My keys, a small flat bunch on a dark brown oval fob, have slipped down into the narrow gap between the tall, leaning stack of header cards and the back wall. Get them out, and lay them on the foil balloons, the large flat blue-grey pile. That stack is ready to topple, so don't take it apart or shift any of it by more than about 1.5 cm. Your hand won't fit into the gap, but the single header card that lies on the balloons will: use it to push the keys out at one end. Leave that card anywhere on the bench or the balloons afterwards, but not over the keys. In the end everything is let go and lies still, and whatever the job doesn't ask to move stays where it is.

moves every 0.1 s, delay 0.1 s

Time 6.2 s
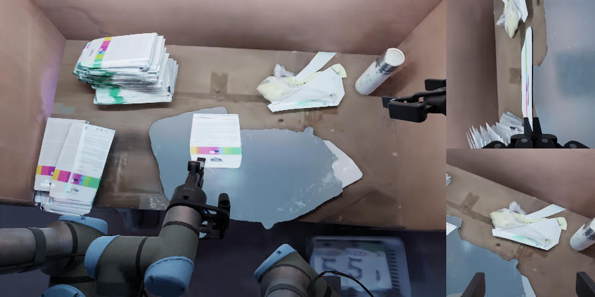C575 R580628310479584551593500537087 L480677291512564576493577437002

L493476572482500502498
L493480578481499501498
L494483578481500501498
L494489579482500501498
L495492579483500502498
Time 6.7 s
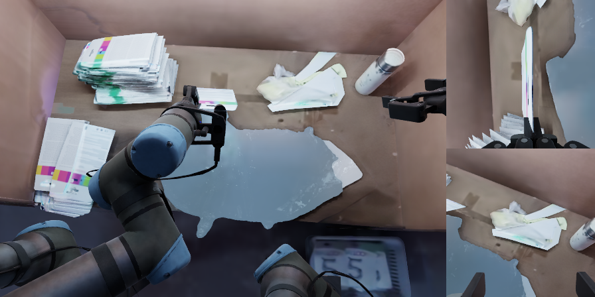C575 R580628310479584551593500537087 L477668324510583555491556418002

L495497579484499502498
L495500579484500502498
L495504579484500501498
L495506580484500501498
L496509577485499501498
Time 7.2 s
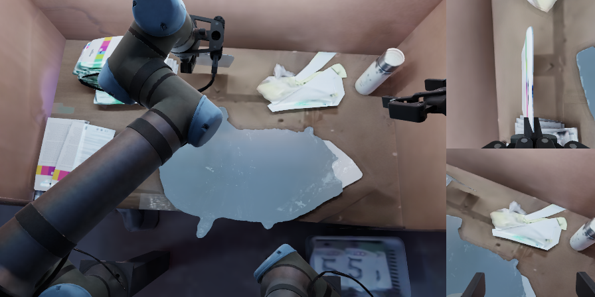C575 R580628310479584551593500537087 L476666360508594532490533406002

L496510575486500501498
L497511557490500501498
L497508542493500500498
L499505519496500500498
L499502509
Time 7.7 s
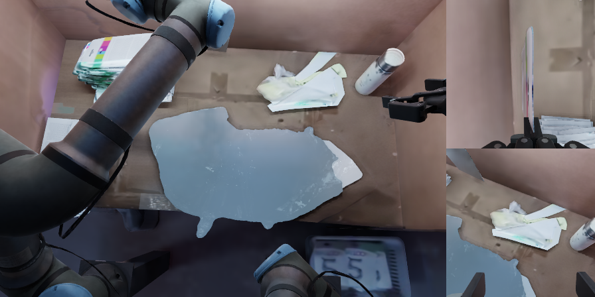C575 R580628310479584551593500537087 L474670388506599516491516402002

hold
hold
hold
L488500501500500502498
L477499501501499503498
L459498503501499506498
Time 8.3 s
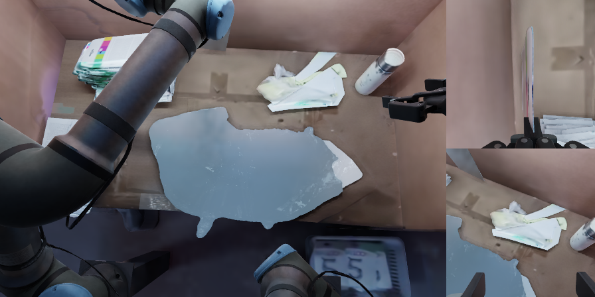C575 R580628310479584551593500537087 L472671388505599515490515402002

L451495503501498507498
L445494504501499509498
L446493503501498509498
L448492504501499511498
L449491504500498512498
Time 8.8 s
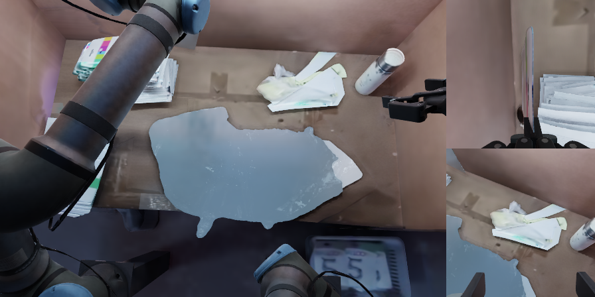C575 R580628310479584551593500537087 L451669390493598516490516402002

L449491504500498513498
L448491504500498512498
L446494504499499509498
L444495504498499507498
L448497503498499505498
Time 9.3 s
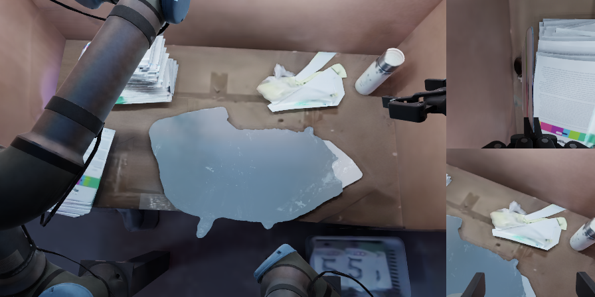C575 R580628310479584551593500537087 L424667392475596515490512401002

L453499503498499504498
L465506502
L472511502498500501498
L486510502
L494504501
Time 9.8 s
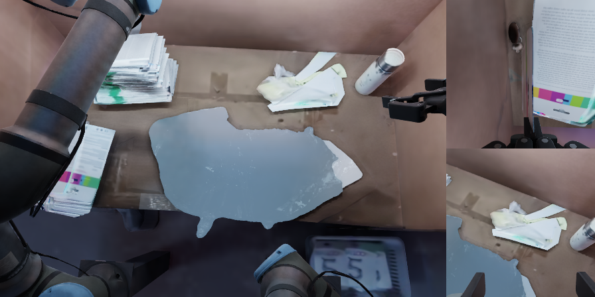C575 R580628310479584551593500537087 L409669394471595512491509401002

hold
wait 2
L500504500
L500508501
L502509500
L503507500
